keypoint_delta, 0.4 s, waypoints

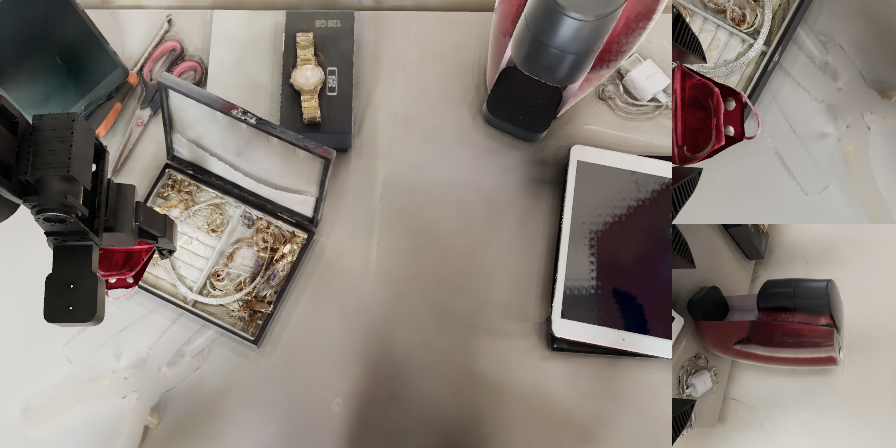R 372 736 218, -32 27 91, 94 -1 34, 94. L -243 898 219, 0 100 -7, -100 0 -2, 83. Camera 954, 0 96 27, 100 0 0

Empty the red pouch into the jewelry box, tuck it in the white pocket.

L535496523507499544493497544
